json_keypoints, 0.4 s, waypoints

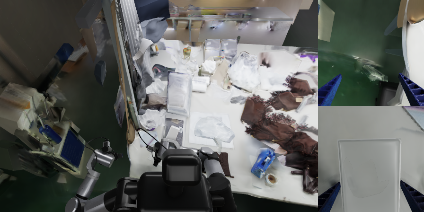R 321 83 12, 12 23 -96, 88 -47 0, 103. L 291 416 112, 36 7 -93, 21 -98 0, 102. Camera -122 44 1356, 57 2 -82, 0 -100 -3
{"right": {"points": [305.8, 55.1, 128.3, 266.5, 112.0, 12.5, 375.2, 53.6, 12.5]}, "left": {"points": [247.5, 407.1, 223.1, 304.1, 356.4, 112.0, 278.5, 475.5, 111.5]}}

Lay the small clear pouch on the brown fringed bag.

{"right": {"points": [306.5, 55.7, 128.5, 266.2, 111.6, 12.5, 375.4, 54.0, 12.5]}, "left": {"points": [246.3, 407.6, 223.0, 303.1, 356.3, 111.9, 277.4, 476.5, 111.3]}}
